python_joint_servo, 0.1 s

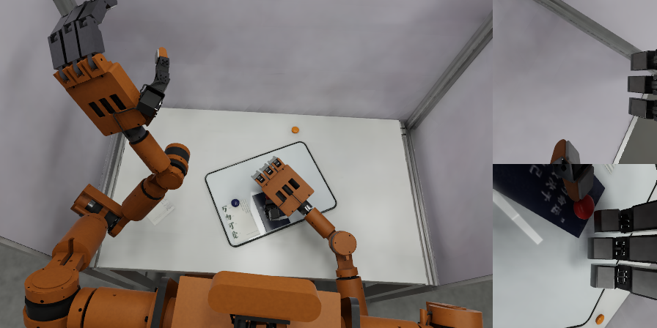R joints 100 -95 -104 -92 -100 -35 88, 442 -31 35, 9 -6 -99, -100 4 -9, 28, tips -133 -55 129, -132 -92 124, -104 -116 123, -83 -142 112. L joints -131 -82 -54 113 -80 63 -98, 521 296 638, 90 -24 -37, 32 93 18, 100, tips -132 47 138, -192 158 118, -169 189 118, -140 213 106. Camera 1 30 1214, 42 2 -91, 10 -99 2
right.servo_j([1.745, -1.650, -1.813, -1.600, -1.754, -0.617, 1.530])
right.gripper.move(0.028)
right.move_thumb(-0.133, -0.055, 0.129)
right.move_index(-0.132, -0.092, 0.124)
right.move_middle(-0.104, -0.116, 0.123)
right.move_ring(-0.083, -0.142, 0.112)
left.servo_j([-2.293, -1.426, -0.947, 1.973, -1.400, 1.108, -1.702])
left.gripper.move(0.100)
left.move_thumb(-0.132, 0.047, 0.138)
left.move_index(-0.192, 0.158, 0.118)
left.move_middle(-0.169, 0.189, 0.118)
left.move_ring(-0.140, 0.213, 0.106)

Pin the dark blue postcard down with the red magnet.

right.servo_j([1.761, -1.628, -1.843, -1.593, -1.726, -0.591, 1.536])
right.gripper.move(0.027)
right.move_middle(-0.104, -0.116, 0.124)
left.gripper.move(0.099)
left.move_index(-0.192, 0.158, 0.117)
left.move_ring(-0.139, 0.212, 0.107)
